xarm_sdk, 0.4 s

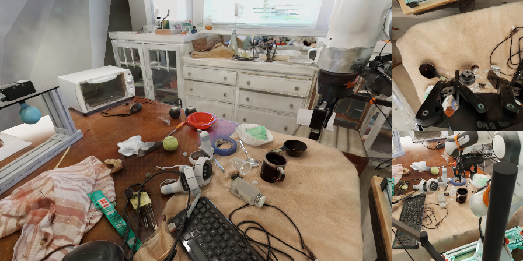R 342 -17 231, -4 -9 -100, 19 98 -9, 65. Camera 380 533 506, 46 -72 -52, -85 -53 -1
arm.set_servo_cartesian([342.4, -17.4, 231.1, -174.8, -1.2, 169.0])
arm.set_gripper_position(628)

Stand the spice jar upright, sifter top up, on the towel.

arm.set_servo_cartesian([376.8, 20.8, 186.9, -176.8, 2.9, 167.8])
arm.set_gripper_position(625)
